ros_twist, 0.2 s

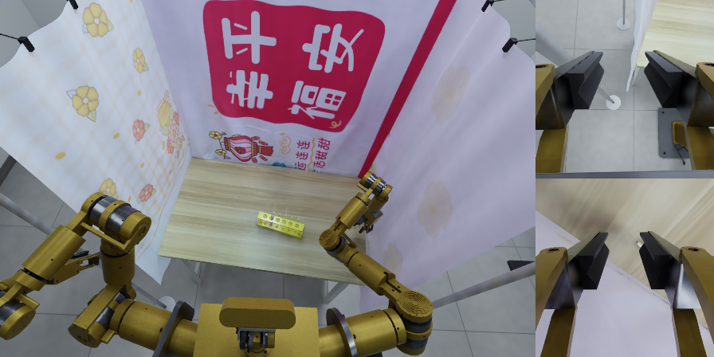R 470 -457 94, 7 -4 -100, 84 55 4, 30. L 190 557 413, 54 0 -84, 3 -100 1, 39. Camera -109 -7 1358, 55 0 -83, 3 -100 2

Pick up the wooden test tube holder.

right_twist: {linear: {x: 0.087, y: 0.000, z: -0.008}, angular: {x: -0.13, y: -0.17, z: 1.32}}
right_gripper: {position: 0.030}
left_twist: {linear: {x: 0.000, y: 0.000, z: 0.000}, angular: {x: 0.00, y: 0.00, z: 0.00}}
left_gripper: {position: 0.039}
